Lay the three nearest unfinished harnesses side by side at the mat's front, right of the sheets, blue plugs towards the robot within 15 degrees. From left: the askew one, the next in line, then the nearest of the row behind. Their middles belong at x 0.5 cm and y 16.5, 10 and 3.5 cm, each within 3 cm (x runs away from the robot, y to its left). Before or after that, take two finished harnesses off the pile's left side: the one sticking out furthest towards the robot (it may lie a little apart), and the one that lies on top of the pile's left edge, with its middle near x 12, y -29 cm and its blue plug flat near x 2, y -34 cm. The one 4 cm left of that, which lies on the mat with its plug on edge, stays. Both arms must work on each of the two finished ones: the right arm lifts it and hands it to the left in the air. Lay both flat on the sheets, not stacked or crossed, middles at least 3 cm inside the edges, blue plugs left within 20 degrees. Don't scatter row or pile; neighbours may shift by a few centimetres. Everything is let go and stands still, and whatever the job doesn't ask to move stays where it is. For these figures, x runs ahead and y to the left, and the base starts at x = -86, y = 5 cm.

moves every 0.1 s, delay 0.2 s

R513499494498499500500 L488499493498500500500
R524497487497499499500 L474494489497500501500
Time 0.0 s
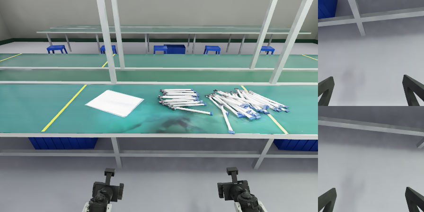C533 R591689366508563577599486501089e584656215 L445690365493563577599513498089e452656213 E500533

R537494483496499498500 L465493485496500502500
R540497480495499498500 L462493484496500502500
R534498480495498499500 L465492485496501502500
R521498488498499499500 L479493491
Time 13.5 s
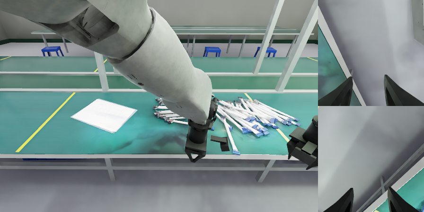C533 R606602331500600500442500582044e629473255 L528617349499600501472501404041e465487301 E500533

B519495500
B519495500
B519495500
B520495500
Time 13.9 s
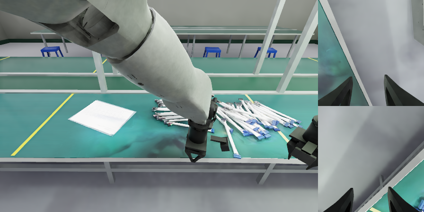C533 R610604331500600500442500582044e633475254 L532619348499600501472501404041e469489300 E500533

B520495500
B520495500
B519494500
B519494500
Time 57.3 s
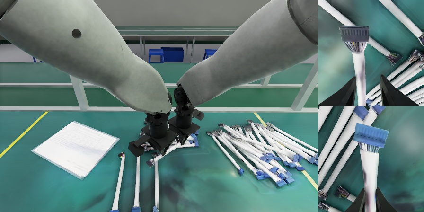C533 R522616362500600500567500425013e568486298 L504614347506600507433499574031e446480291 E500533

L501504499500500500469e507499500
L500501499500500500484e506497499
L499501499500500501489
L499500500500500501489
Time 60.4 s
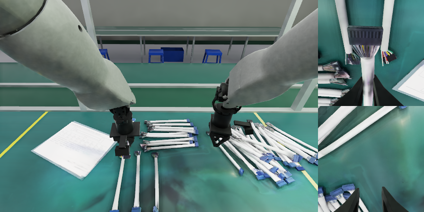C533 R557614360501600501466501406029e587481292 L468620364499599512401500486013e446481293 E500533

R525503497500520500500 L476504512501481500490
R525503496500521500500 L475504512501481500490
R522502496500520500500 L474505512501481500490
R523502496500520500500 L474505513501480499490
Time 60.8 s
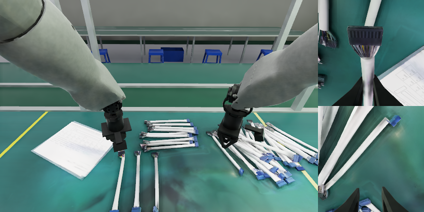C533 R566616359501600501440501420029e592481291 L458621368495599511408500460013e444483294 E500533

R524503497500520500500 L475505512500480499490
R524503496500520501500e499496497 L474505512500481500490
R523503496500520501500e495495497 L474505513501481500490
R521501497500518499500 L474505512501480500490e483513505
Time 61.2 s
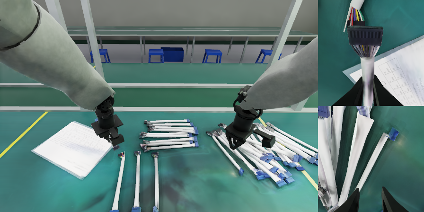C533 R578617358500600500417500445029e596481289 L446622374491599510426500433013e439487296 E500533

R513501498500515500500 L474505512500480500490e481514505
R508501498500508500500 L474505512500480500490
R506500499 L474505513501481500490
Re488497501 L474505512501481500490
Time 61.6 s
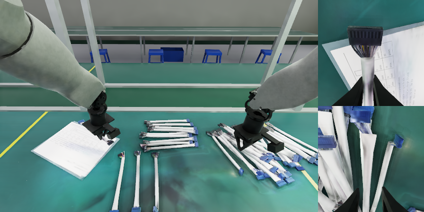C533 R582618358499600501408500460029e595480289 L436623378489599508445500417013e435491298 E500533

Re486497502 L475505511500481500490
L483505506500488500490
L486507506500489500490
L487507505500488500490
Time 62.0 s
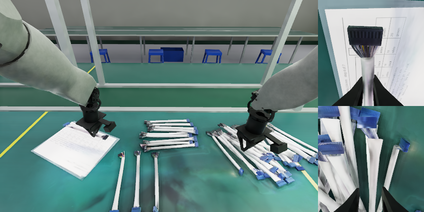C533 R583617358501600501409502459029e592479289 L426624382486599505468500405013e431496300 E500533

L487507506501489500490
Re488498502 L492509503500491499490e490511503
Re486498502 L495509502500492499490e491511503
L497510501500493499490
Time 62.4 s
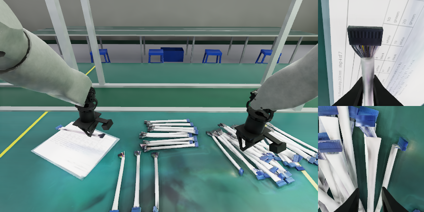C533 R583617357500600501408501460029e591479289 L422627384485599504481501402013e429499301 E500533

R497500500 L498510500500495500490
L500506501500497500490
L501506500
L501507501500498499490
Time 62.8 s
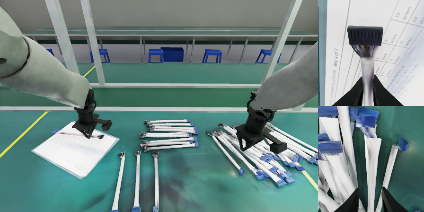C533 R583617357501600501409501460029e589478289 L421629384485599503486501401013e427502302 E500533

Re489499502 L501507500
Re490499502 L500506500500498500517
L500503500500499500517
L500501500500500500514
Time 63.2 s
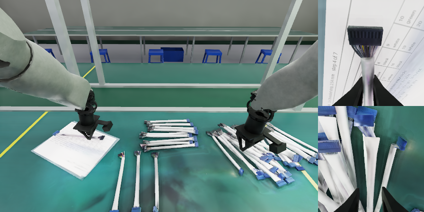C533 R583617357501600501409501459029e588478289 L421631384485599503488501401020e427503303 E500533

hold
hold
hold
hold
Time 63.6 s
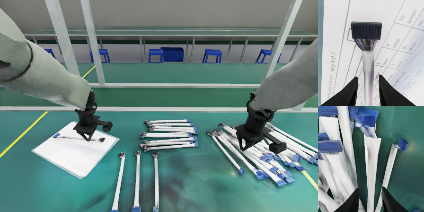C533 R583617357501600501409501459029e587478290 L421631384485599503488501401027e427502303 E500533

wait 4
R500508497 L501490500
R500516495499501500500 L502480499
R501521494 L508473497500506500500
R501524494499501500500 L514469497501511499500
R501522496 L520475493501516499500
R501520498 L525482490500519500500
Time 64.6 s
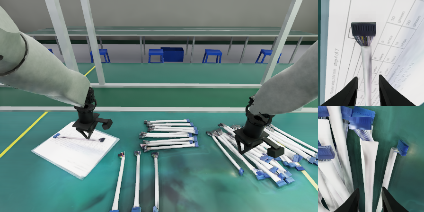C533 R582623356500600501408500460029e587481292 L423624383486599503482501402027e428498300 E500533

R501516499 L528485488500520500500
R501514499 L529485488500520499500e504482488
R501508500500500499471 L527484487500520500500e502483487
R501504501500500499471 L526484489500519499500
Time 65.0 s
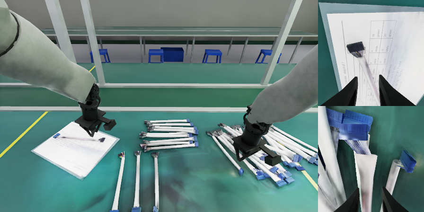C533 R582630355500600500408500460029e587484295 L433619378487599506455499411027e431490296 E500533

R497499499500500501485e506500499 L525485488500519499505
R496493499500500501487e506496495 L524486488500519500505
R494483498500500501487 L520488490500515500500
R492478498500500501487 L516490494500510500500
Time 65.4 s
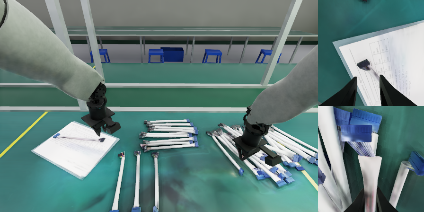C533 R583629355502600500408502461014e587483294 L444613373491599509431500428031e432484292 E500533

R494477501 L510494495500507500500
R497484501 L506496496500505500500
R497488499 L503498498
R497490499 L501498500
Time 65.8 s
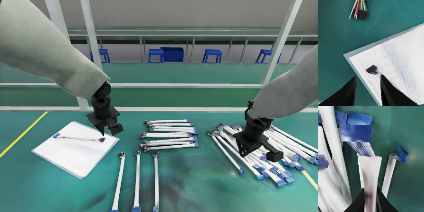C533 R582622355501600501408501461014e588480291 L448611372492599510425500434031e434482290 E500533

R496490499
R497490501 L501498500
R497491500
R497492500
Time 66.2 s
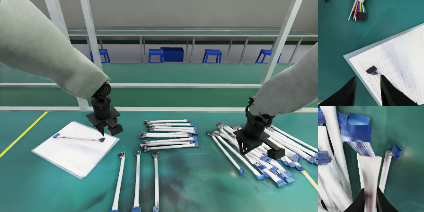C533 R581619354501600501408501461014e587478289 L448611372492599510425500434031e434482290 E500533

R497491499
R498494500
R499496501
hold
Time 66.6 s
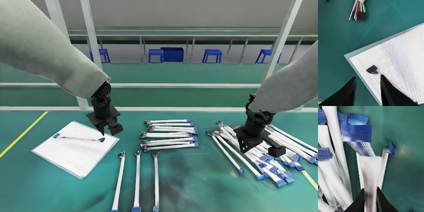C533 R580617354501600501408501461014e587477288 L448611372492599510424500434031e434481290 E500533

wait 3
R494499501500496500490 L506499497500505500500
R490499501500492500490 L512498494500510500500
R486500502500487500490 L520496491499515500500
R485500503500485500490 L523494490499517500500
